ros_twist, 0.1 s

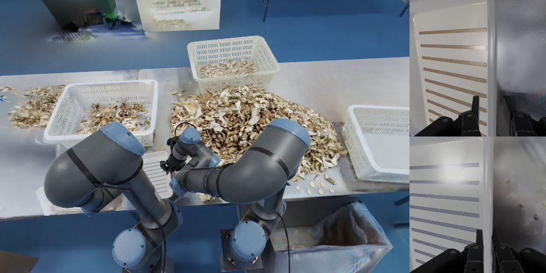R 353 101 66, -6 41 -91, 13 -90 -42, 10. L 330 464 27, 1 54 -84, -2 -84 -54, 28. Camera -137 -44 1069, 57 -4 -82, -7 -100 0

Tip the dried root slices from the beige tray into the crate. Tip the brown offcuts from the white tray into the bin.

right_twist: {linear: {x: -0.003, y: -0.005, z: -0.082}, angular: {x: 0.00, y: 0.00, z: 0.00}}
right_gripper: {position: 0.000}
left_twist: {linear: {x: -0.004, y: -0.051, z: 0.078}, angular: {x: 0.00, y: 0.00, z: 0.00}}
left_gripper: {position: 0.028}
